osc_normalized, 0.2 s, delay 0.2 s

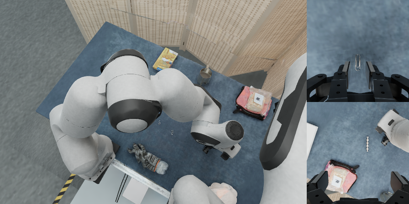R 374 -342 453, 1 0 -100, -40 92 0, 85. L 274 -231 37, -1 0 -100, -96 29 1, 22. Camera 24 -47 1021, 31 16 -94, 46 -89 0

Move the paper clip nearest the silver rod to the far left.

[0.000, 0.000, 0.000, 0.000, 0.000, 0.000, -1.00, -0.003, -0.002, -0.006, 0.000, 0.000, 0.000, 0.47]
